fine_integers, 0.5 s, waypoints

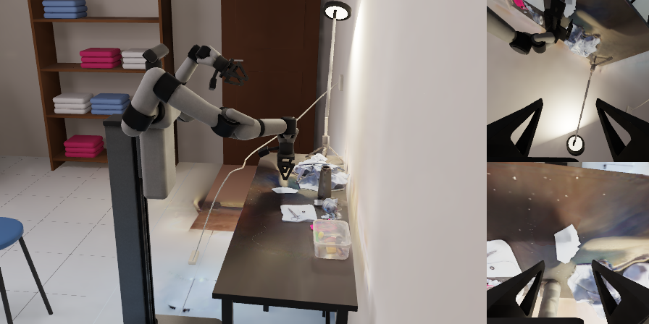R 460 127 74, -1 -1 -100, -5 100 0, 80. L 278 252 420, 81 1 -59, -31 86 -40, 89. Camera 494 -1752 807, -10 93 -34, 99 11 0
45979,12675,7429,822,-31308,82,7978,27814,25161,42027,-5867,21386,-2865,8905

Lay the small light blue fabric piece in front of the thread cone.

45911,12685,2515,1025,-31305,80,7573,27814,25161,42027,-5867,21386,-2865,8900
